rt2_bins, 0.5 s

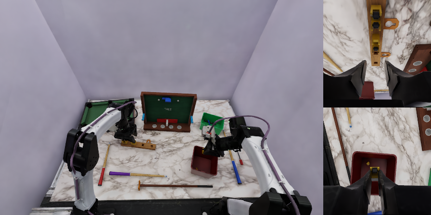R 235 -228 178, 20 73 -66, 97 -22 5, 16. L 366 144 88, 0 -2 -100, 99 -13 0, 37. Camera -96 -5 840, 68 -2 -73, -2 -100 1

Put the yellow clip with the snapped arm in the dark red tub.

0 140 118 96 128 126 110 255 143 124 117 124 116 133 151
